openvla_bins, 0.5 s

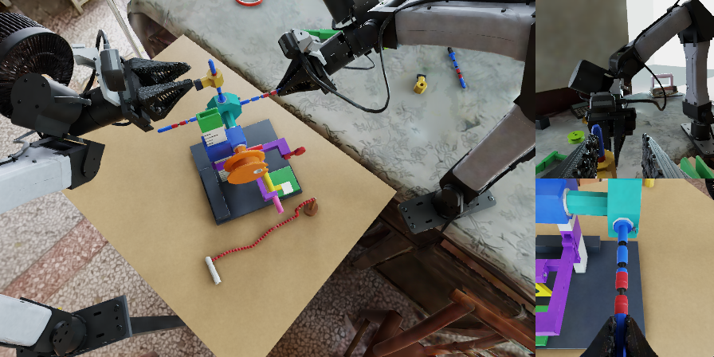R 30 -175 653, -80 46 37, -35 -88 33, 7. L -128 -154 503, 94 -32 -9, 29 92 -27, 29. Camera 709, -2 -37 -93

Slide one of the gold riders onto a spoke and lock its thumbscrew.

128 128 128 128 128 128 12 128 129 129 128 129 129 79
